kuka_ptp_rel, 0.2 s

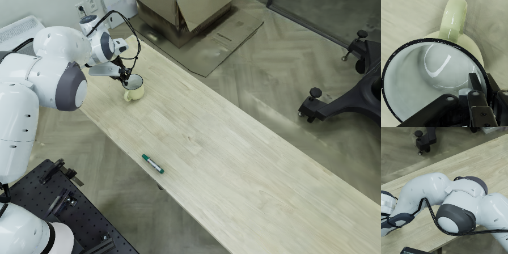R joints 22 58 14 -78 -31 131 22, 621 364 70, 9 -16 -98, -49 85 -19, 10. Camera 196 -411 1038, 39 34 -86, 65 -76 0

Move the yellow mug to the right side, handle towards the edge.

PTP_REL {A1 -0.94, A2 -3.63, A3 0.64, A4 -2.59, A5 0.51, A6 -0.96, A7 -0.58}
GRIP(0.1)
